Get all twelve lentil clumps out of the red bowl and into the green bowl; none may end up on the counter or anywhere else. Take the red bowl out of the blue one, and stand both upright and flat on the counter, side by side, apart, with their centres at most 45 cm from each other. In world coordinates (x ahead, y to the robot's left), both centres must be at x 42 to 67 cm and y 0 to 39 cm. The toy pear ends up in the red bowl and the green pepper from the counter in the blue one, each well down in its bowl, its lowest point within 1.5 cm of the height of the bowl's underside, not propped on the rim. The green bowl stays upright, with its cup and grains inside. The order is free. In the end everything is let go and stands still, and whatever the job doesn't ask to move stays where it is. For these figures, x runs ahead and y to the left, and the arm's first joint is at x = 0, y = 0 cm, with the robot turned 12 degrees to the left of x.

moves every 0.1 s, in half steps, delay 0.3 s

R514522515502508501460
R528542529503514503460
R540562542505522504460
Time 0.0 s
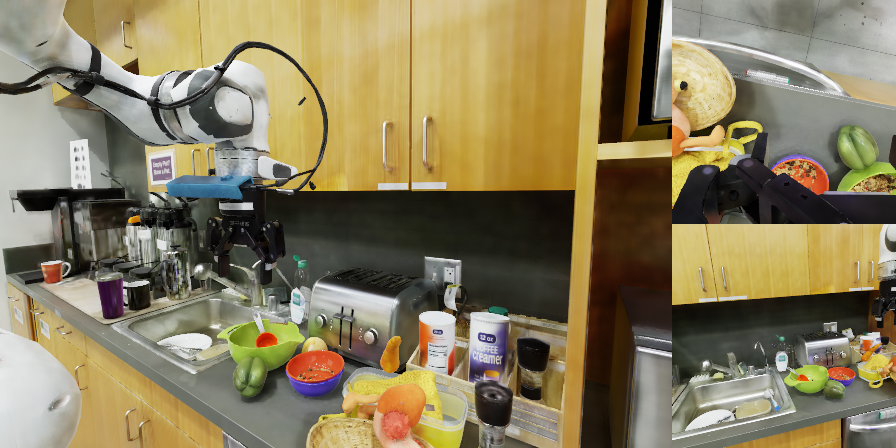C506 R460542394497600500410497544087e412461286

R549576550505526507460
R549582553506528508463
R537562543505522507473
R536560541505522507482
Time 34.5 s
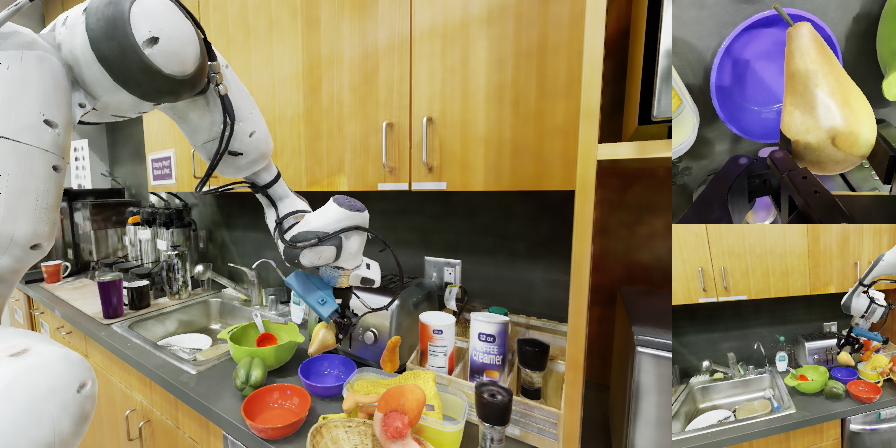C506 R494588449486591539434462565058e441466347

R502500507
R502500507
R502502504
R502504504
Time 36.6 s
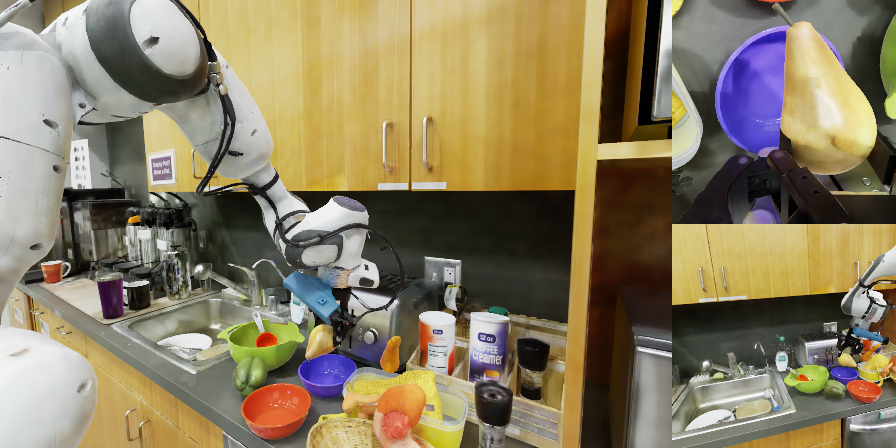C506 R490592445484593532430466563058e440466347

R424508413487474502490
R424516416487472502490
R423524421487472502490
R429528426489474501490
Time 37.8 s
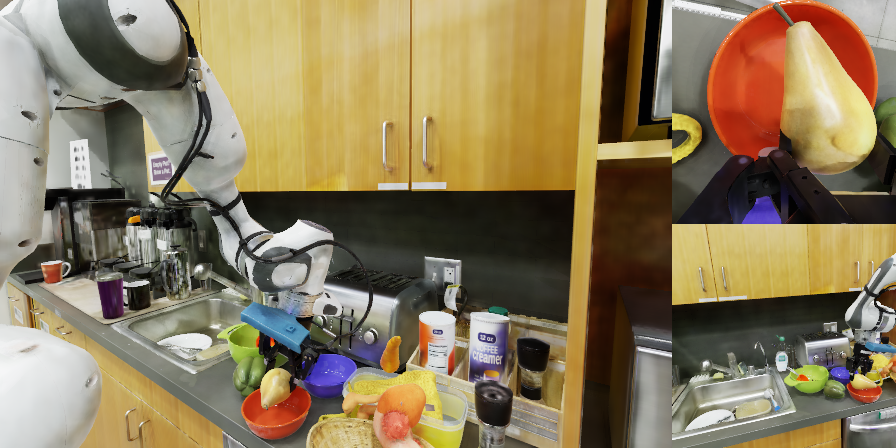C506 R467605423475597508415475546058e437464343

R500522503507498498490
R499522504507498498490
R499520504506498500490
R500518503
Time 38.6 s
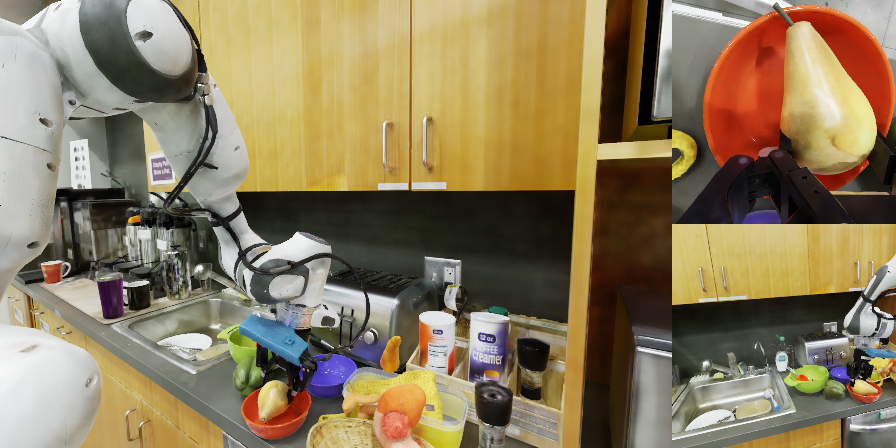C506 R466611422475597506414475545058e438465347

R503502505506500500490
R503502505506500500490
hold
hold
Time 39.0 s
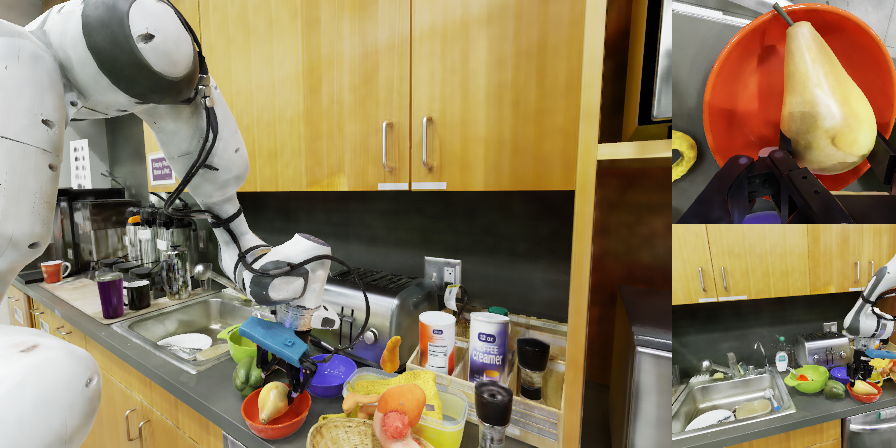C506 R467611422475597507414475545058e438466347

hold
R500500497
R498500496
R498498496
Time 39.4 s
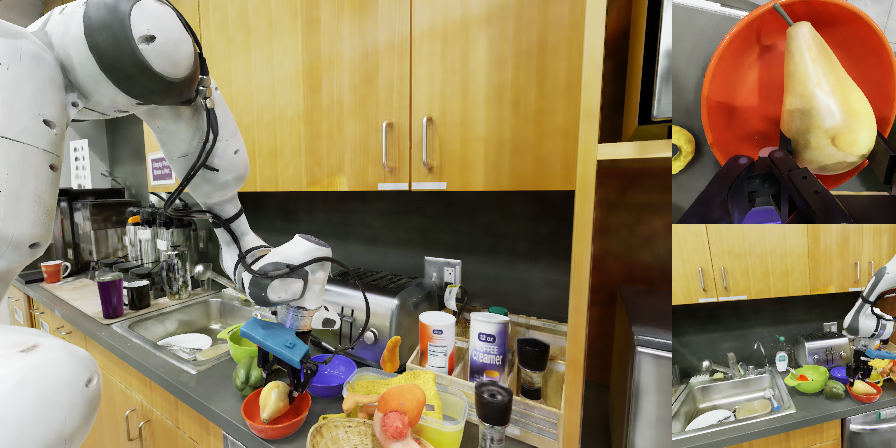C506 R467612423476597508414474544058e438466348

R498498496
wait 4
R498496499500500500520
R500496500500500500520
R501484498500500500520
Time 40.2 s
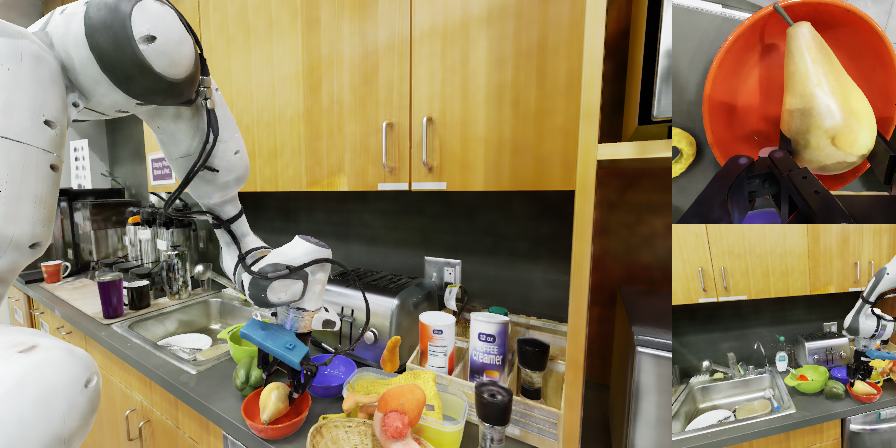C506 R467612423476597508414474544058e438466348

R504474498500500500513
R504446498501494498500
R505422497501490496500
R486420507502478494500
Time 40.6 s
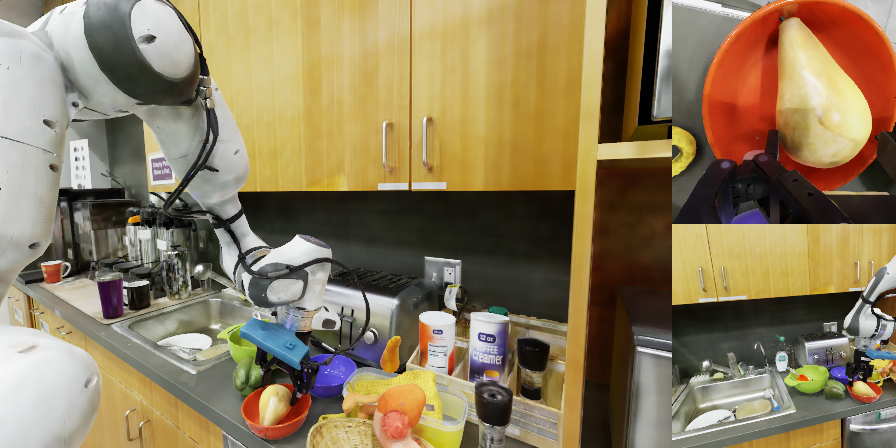C506 R467611423476597509414474544078e438465346

R468424515505472491500
R451448523504466490500
R438470529505462488500
R449488519502470491500
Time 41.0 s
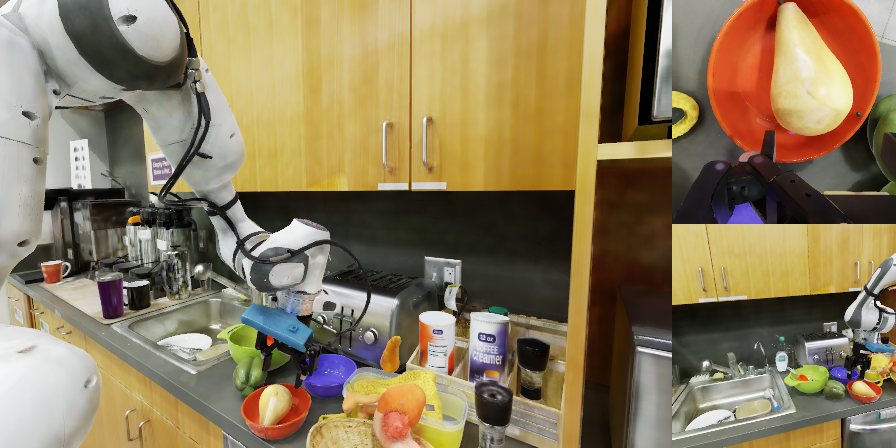C506 R468601426479597512410476536078e436463341

R460500519502472491500
R472504518502474491500
R476504519504476490500
R477506520504478490500
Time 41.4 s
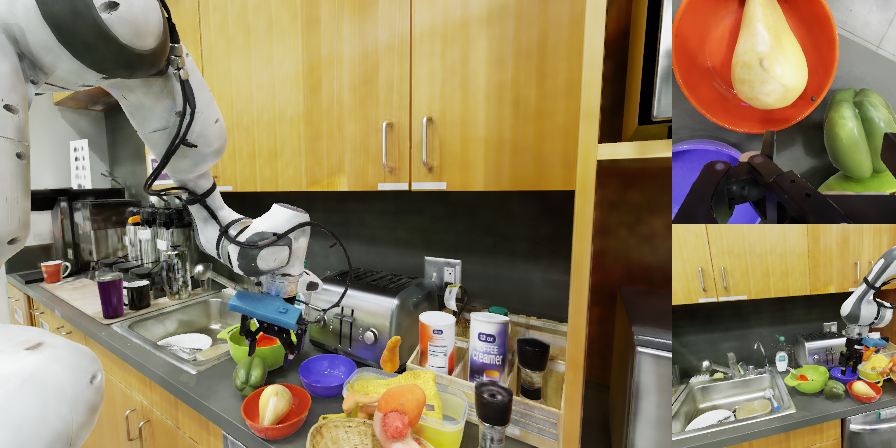C506 R459597431481597512404479520078e433461338

R481508518502482491500
R484512515501484493500
R488514514499486492500
R491518513499488492500
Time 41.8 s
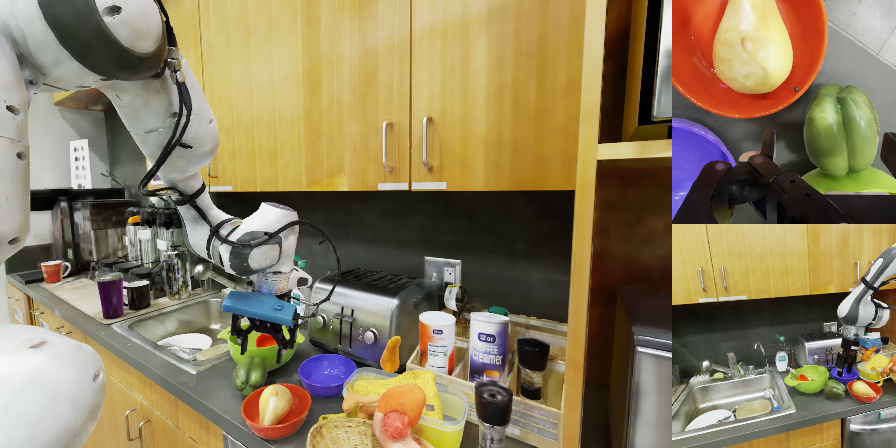C506 R455596434483598513402481510078e432461338

R491520513498488493500
R491520513500490494500
R496518510498492496500
R501516508498494496500
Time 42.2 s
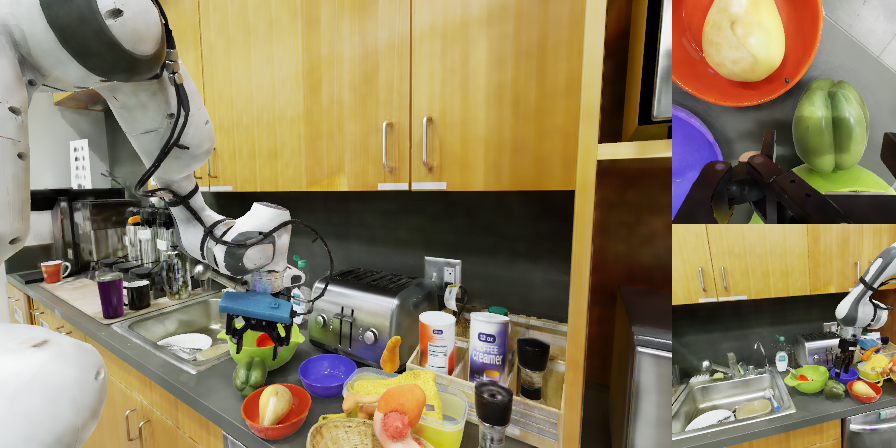C506 R453596435484598513401483504078e432461339

R503514508
R505512507
R505512507
R503512505
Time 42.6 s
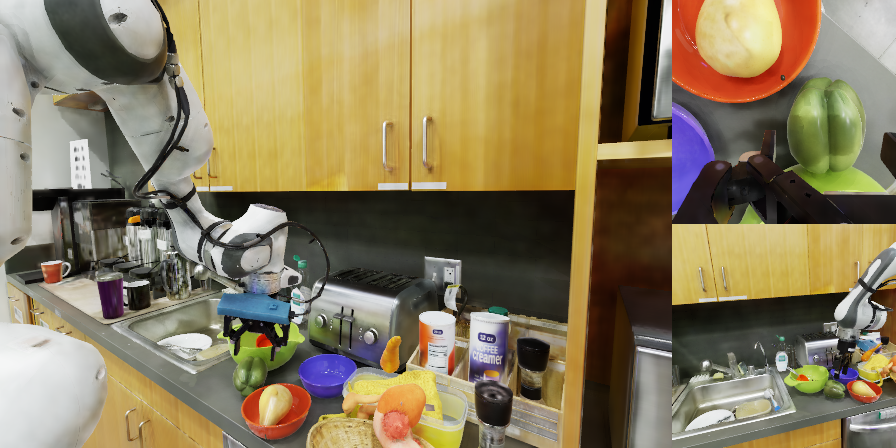C506 R452597436485598513401484502078e432462340

R502510507
R503508508
R505504507
R506500505
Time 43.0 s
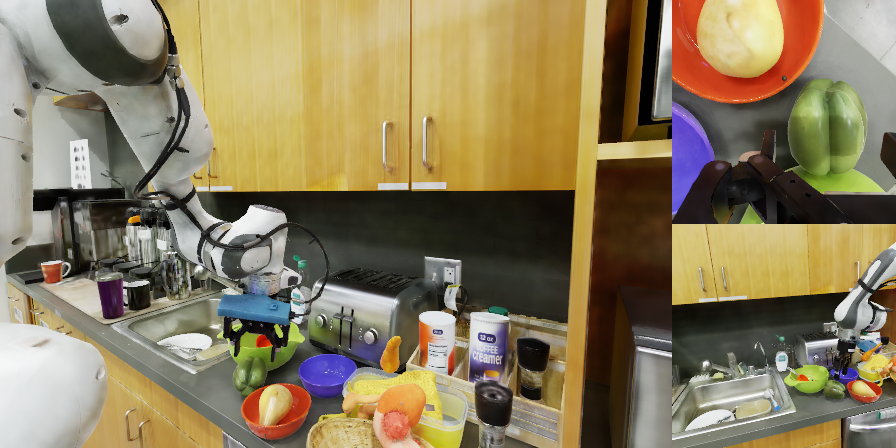C506 R452598436485598513401485501078e432462340

R504498501
hold
hold
R497498497
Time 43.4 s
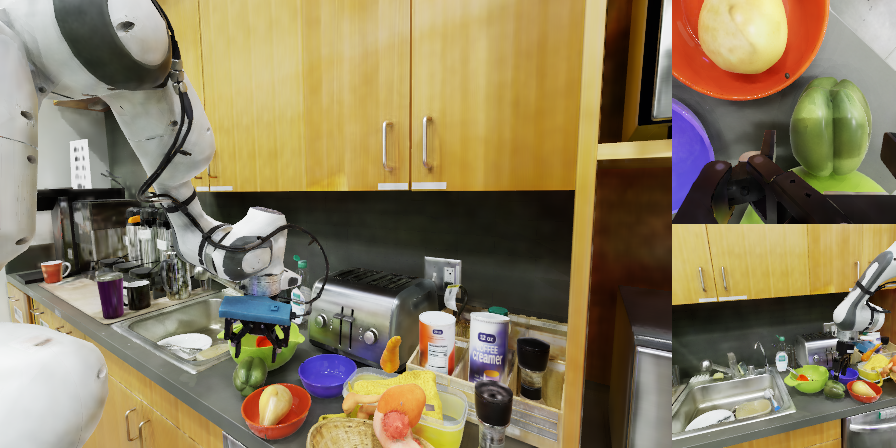C506 R452599437486598512401486500078e432462342

R497498497
R497498497
hold
hold
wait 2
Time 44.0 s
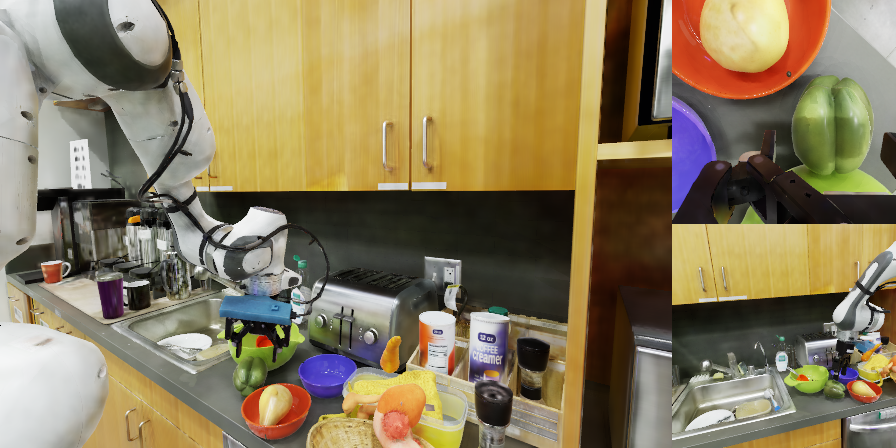C506 R452599437486598512401486501078e432462342

R488516508498498499509
R477534517500494497509
R478536516500494497507
R480546523500494497500
R486550525
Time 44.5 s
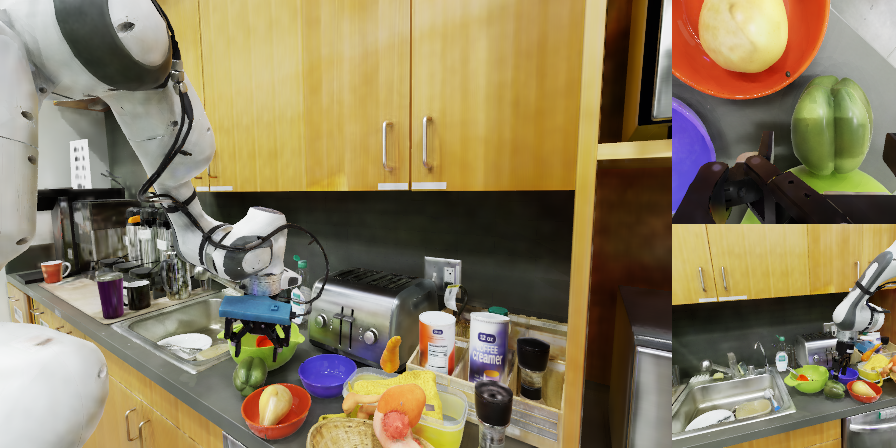C506 R451599437486598512401486500087e431463343

R491550526503496497500
R493542523
R494538522
R494532519
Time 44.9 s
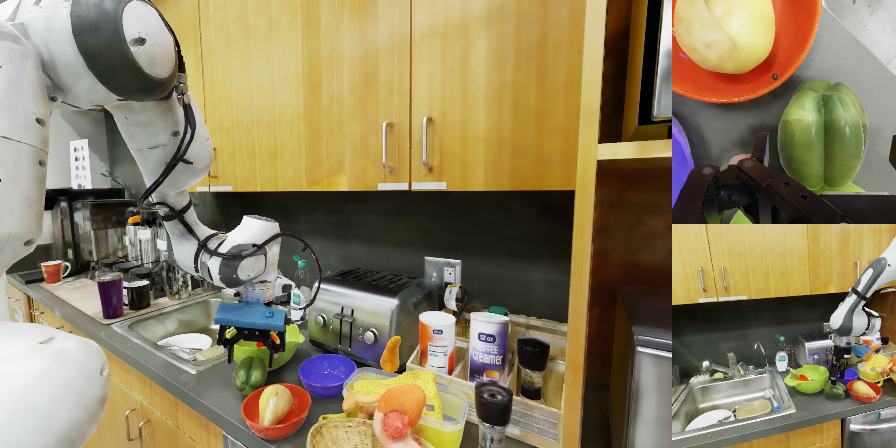C506 R448605438487599510401487498087e431465347

R494528519
R496528517
R494526516
R494526516
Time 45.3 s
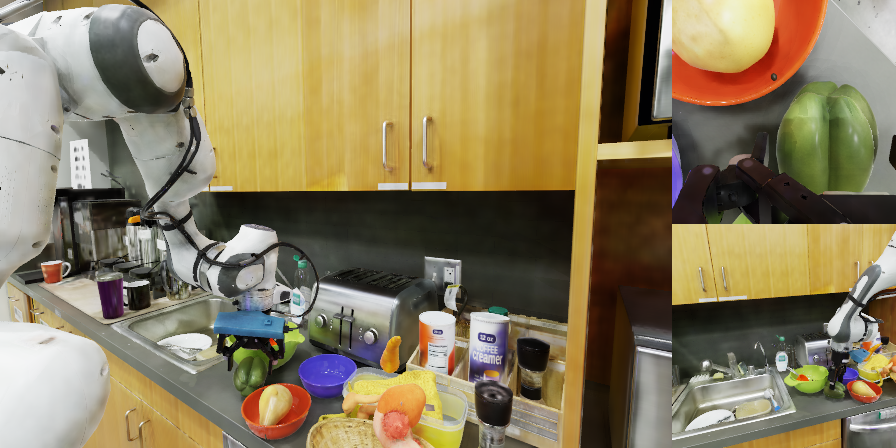C506 R448609439488599509401488497087e431467351

R494526516
R497522516
R498516514
R500512513
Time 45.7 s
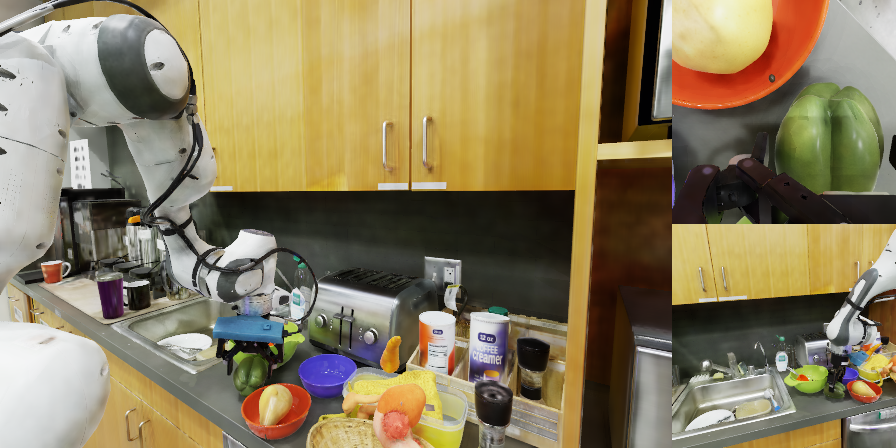C506 R447612440488599509401488497087e431468353

R500508513
R498508511
R498508511
R501508508
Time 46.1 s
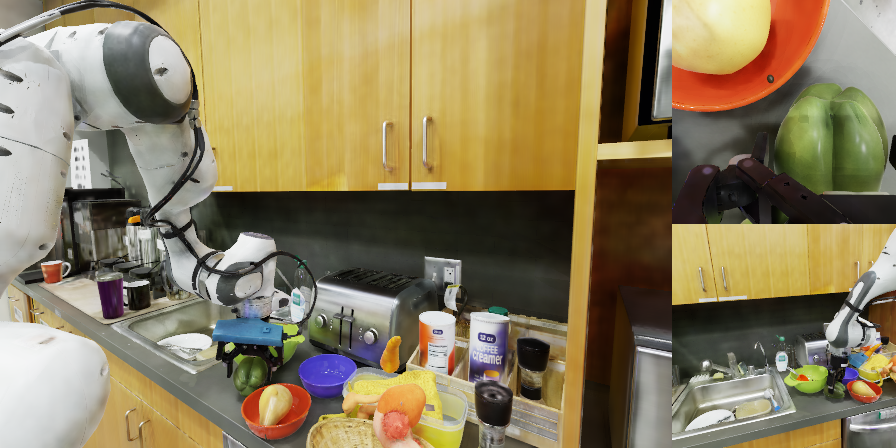C506 R447613440488599509401488497087e431468354

R502506504
R503502503
hold
hold
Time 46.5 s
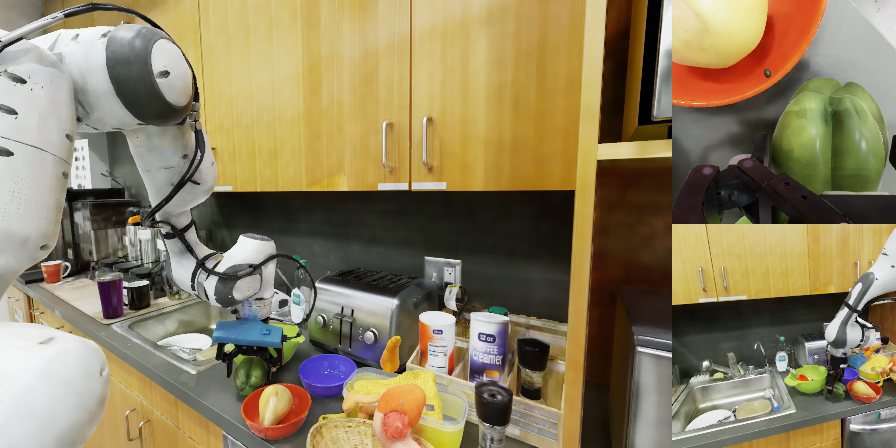C506 R447614441487599511401488497087e432469355

hold
hold
hold
hold
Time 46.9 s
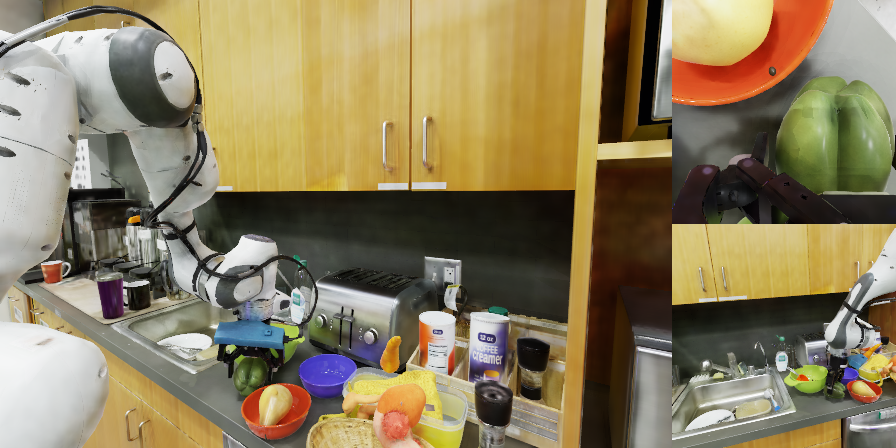C506 R447614442487599511401488496087e432469355

R500500497500500500460
R500500497500500500460
R500500497500500500460
R500500497500500500460
R498502496500500500460
R498502496500500500460
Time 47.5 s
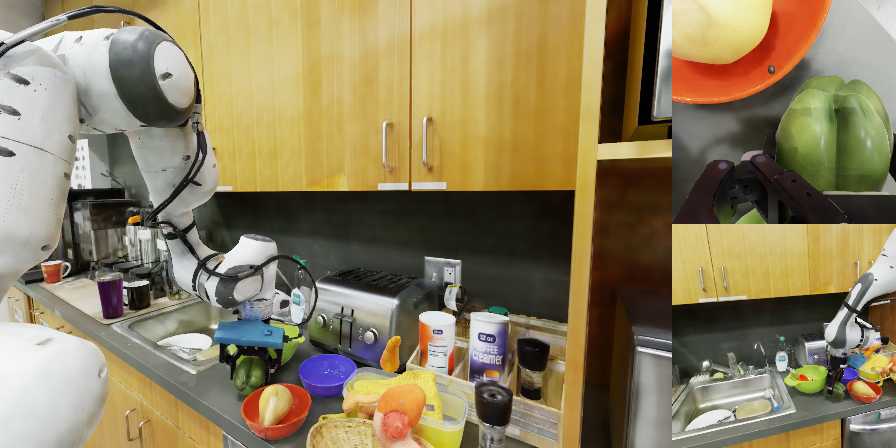C506 R447614442487598512401488497073e432469355

R498502496500500500460
R498502496
R498502496
R498502496
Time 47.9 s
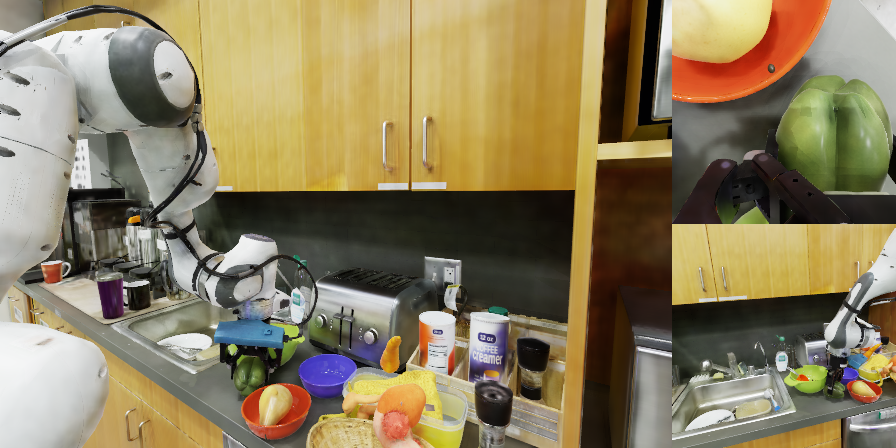C506 R447614442487598512401488497073e432469355

R500502497
R498498490498504499490
R495494485498508499490
R493490475498514499490
R489484467497520500490
R486476464499524502490
R486468464500524500490
R488450474500520500490
R492432482501516498490
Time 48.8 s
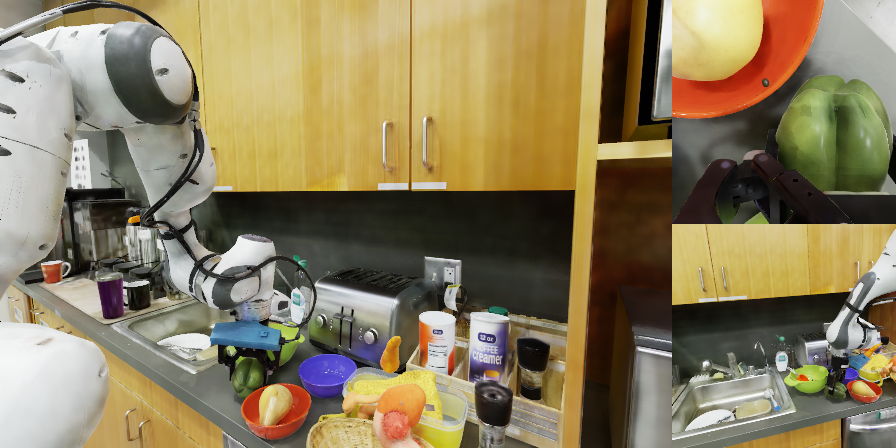C506 R446614439488599512401487503073e431468353

R498420490501510498490
R499412492500506500490
R501432490
R499452489
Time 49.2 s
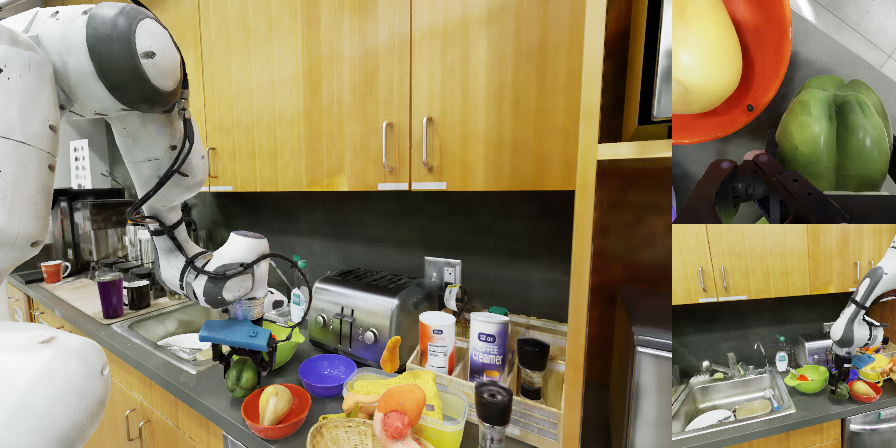C506 R445609437489598514401488510073e430465348

R499470489
R499482489496504499490
R499486492494502498490
R501484493
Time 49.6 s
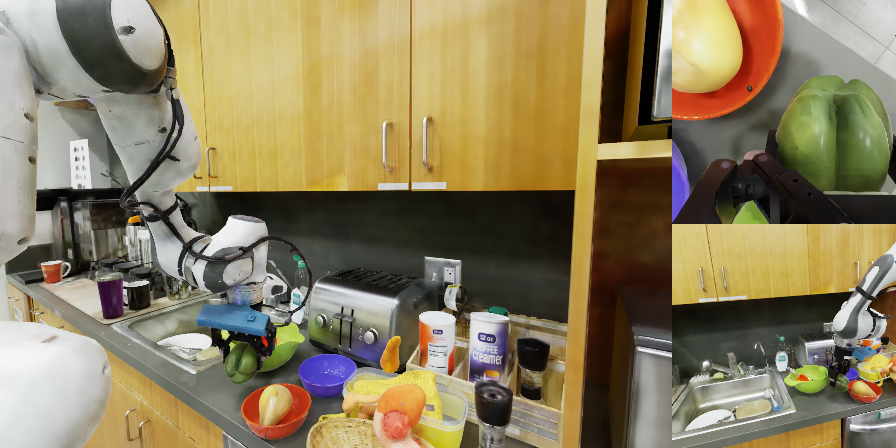C506 R445602436488598516401487511073e430462342

R500484497
R500486500
R502490501
hold
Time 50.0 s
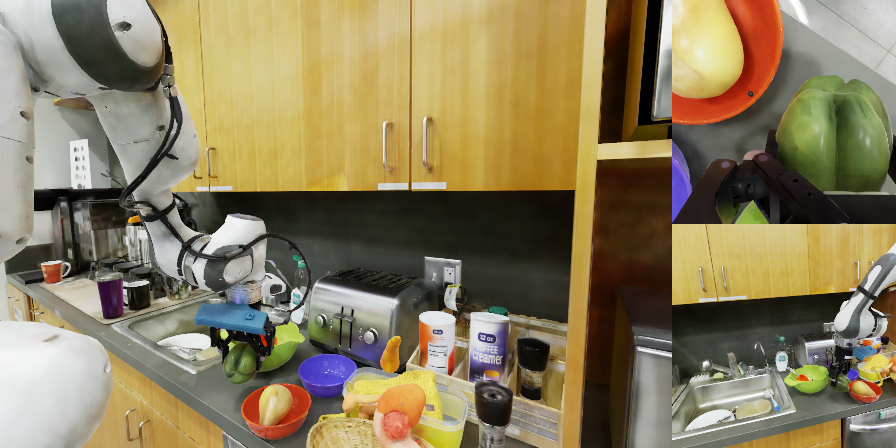C506 R445601435490599514401488511073e429462341

hold
R500504503
R500504503
R500504503
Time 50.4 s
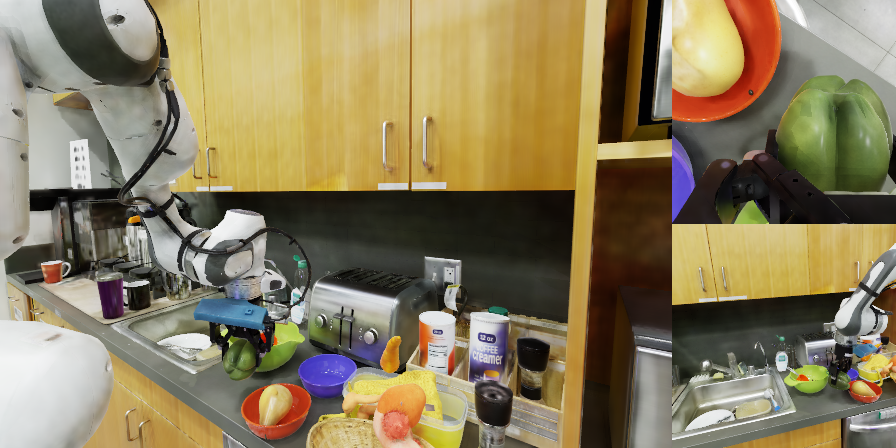C506 R445600435490599513401488512073e429461340

R500504503
R500504503
R500504503
R500504503
R500504503
R527492502
R555480500
R581474507
R599470511
R603470515
R576480513
R572494520
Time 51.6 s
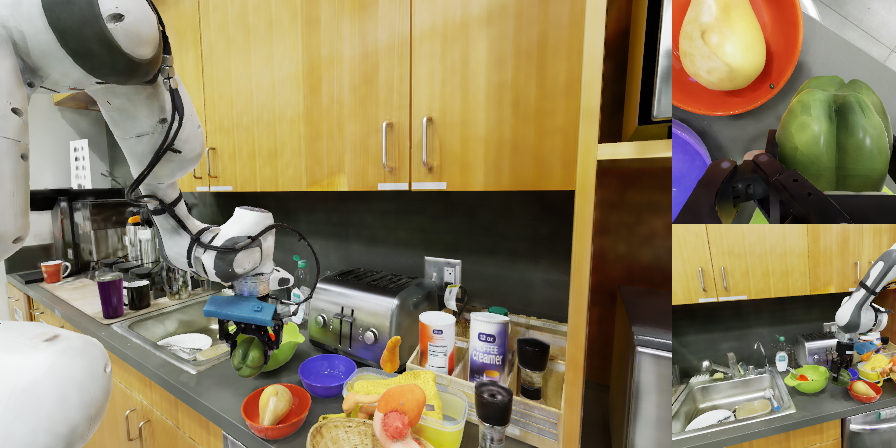C506 R453597436490599513402488513073e431461340

R574504527501496498490
R585510534
R571512527
R573520529
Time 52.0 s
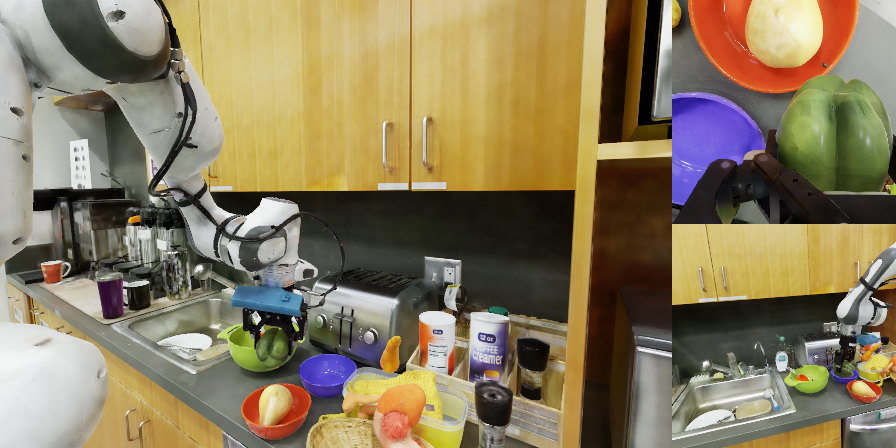C506 R465594438490599514402489514073e434462341

R575526533
R581530538
R563526534
R559536533
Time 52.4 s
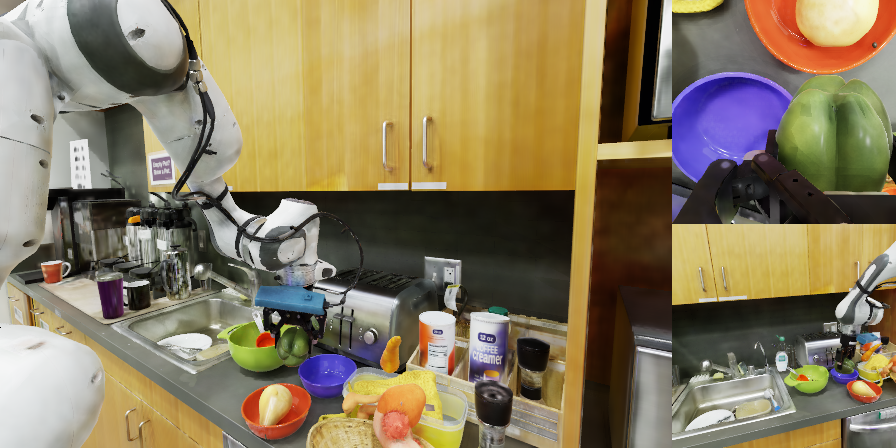C506 R476596441492599513401490513073e437465346

R549540529
R545542528503498503490
R540540527
R529528522
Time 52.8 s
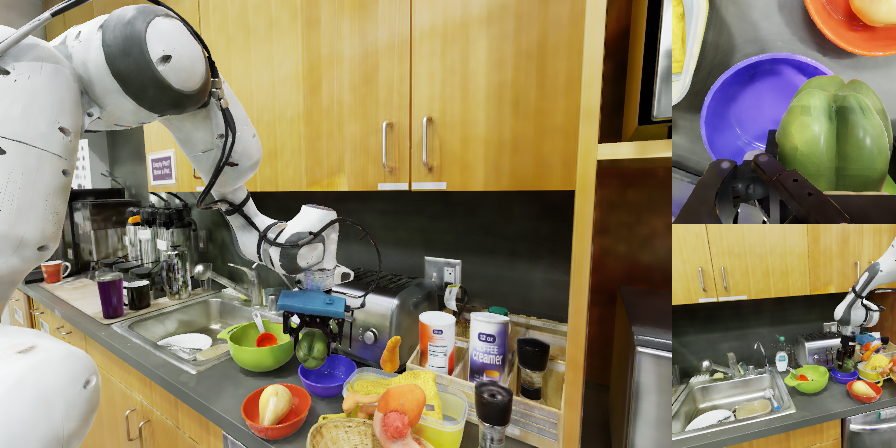C506 R486600445492599513401491513073e440469353

R518526519
R511524515506498502490
R507524514506498502490
R507524514506498502490
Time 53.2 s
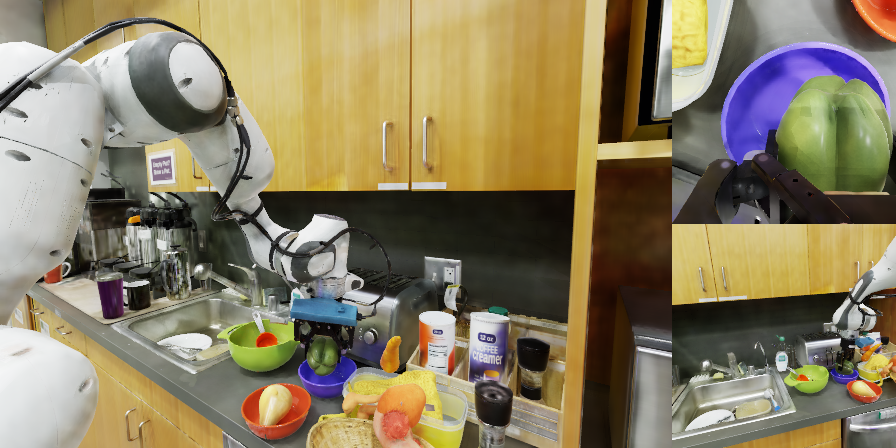C506 R491605446493599512401491513073e442473357

R508522515507498501490
R508520515507498501490
R508520515507498501490
R507520514507498501490
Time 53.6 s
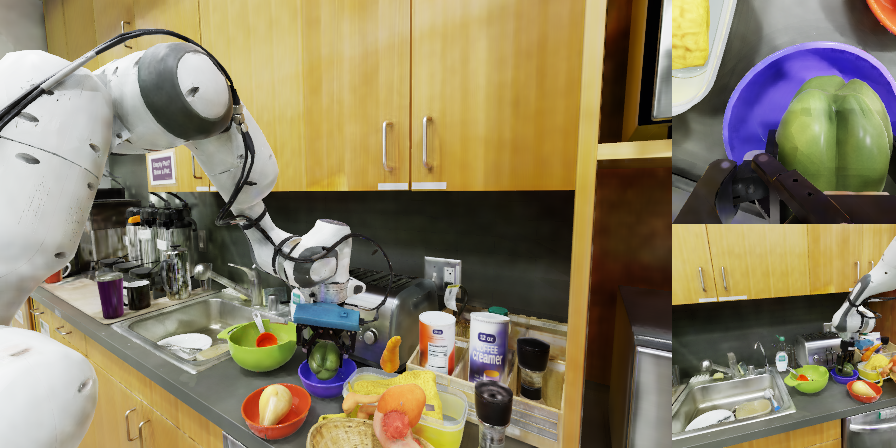C506 R491608447492599511401491513073e443475359

R507516514507498501490
R505510512507500501490
R505506512510500501490
R505504512510500501490
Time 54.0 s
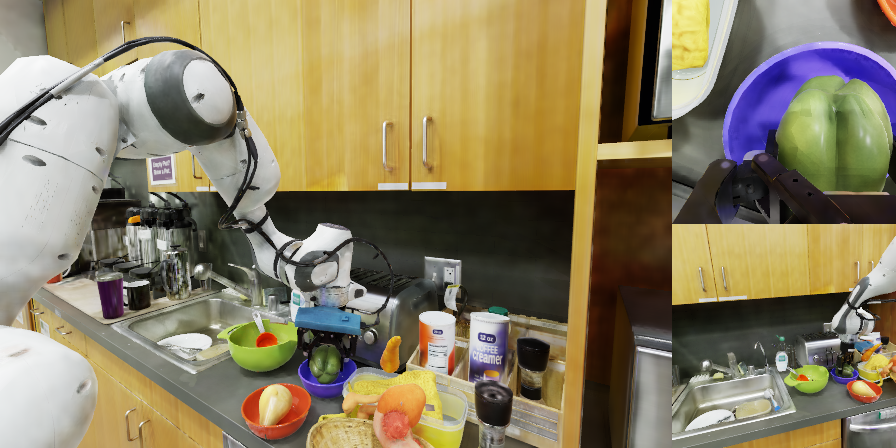C506 R491610447492599510401491513073e444476361

R504504511510500501490
R503504508507498501490
R503504505
hold
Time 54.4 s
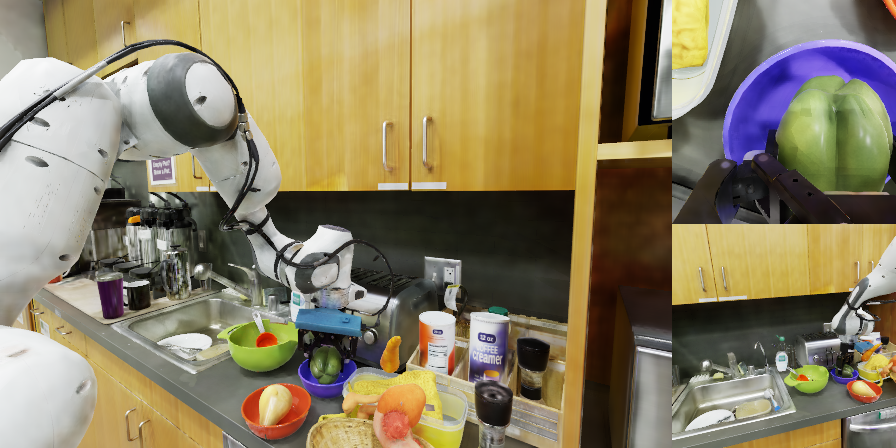C506 R492611448492599512401490513073e444476361

hold
hold
hold
hold
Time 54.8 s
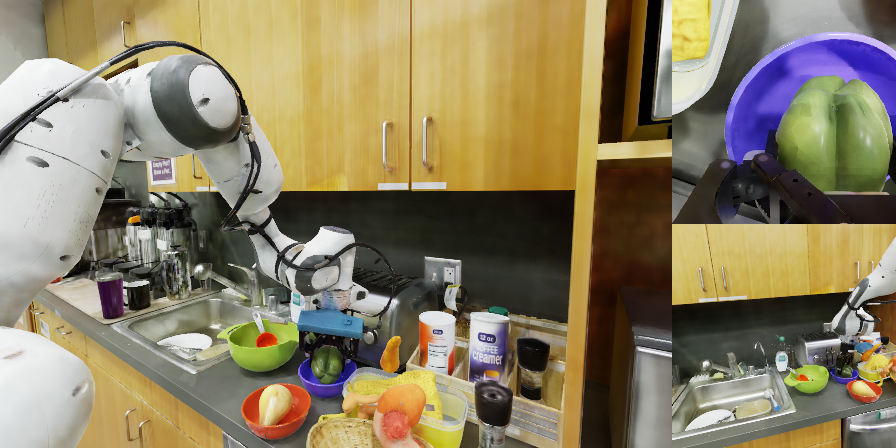C506 R492611448491599514401490512073e445477361

R497500497500500500514
R497500497500502500514
R501490496500500500514
R502478494500500500508
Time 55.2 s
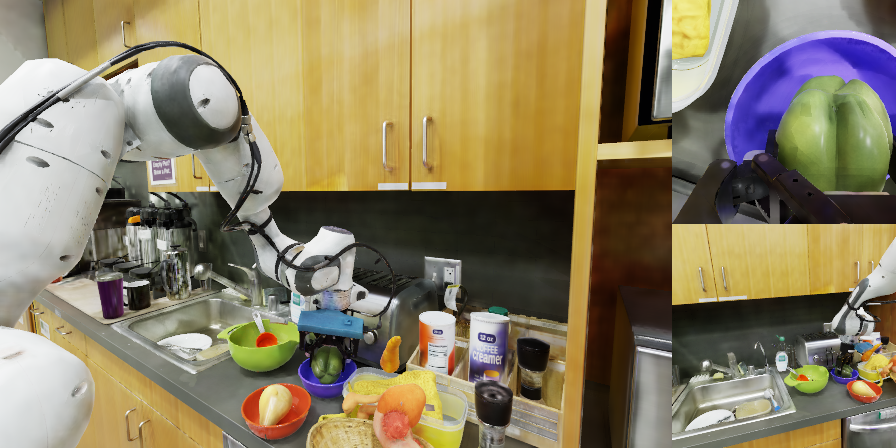C506 R492611449491599514401490512073e445477361

R505458488
R509436484
R499406470
R488384453
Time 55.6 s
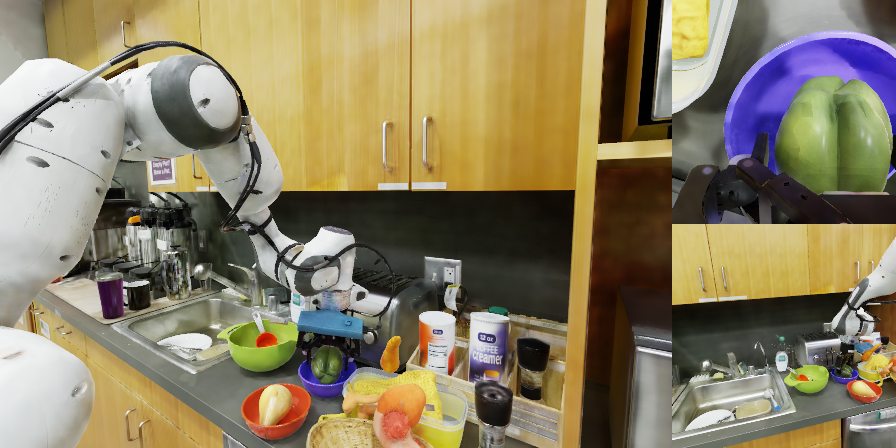C506 R492611449491599515401490512087e445476360

R458370435
R433364424493502502500
R419380425493502502500
R417396428493502502500
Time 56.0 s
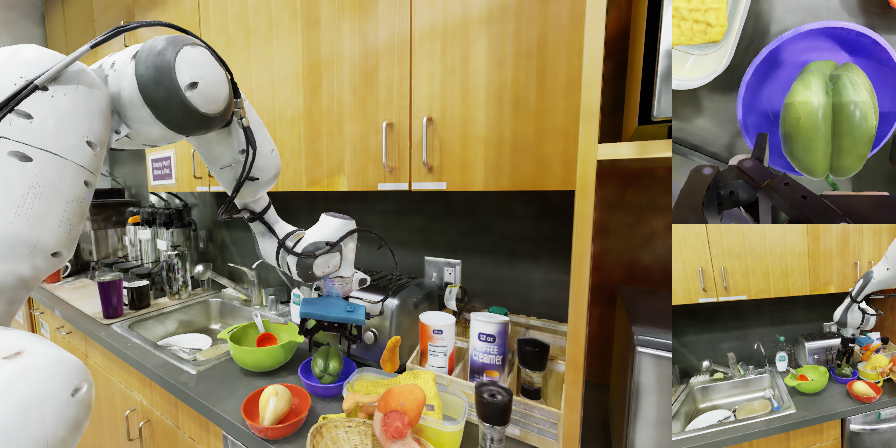C506 R493599448492598517401490511087e443471354

R440432441494502500500
R465462451494504500500
R485482463493504499500
R495492469492504501500
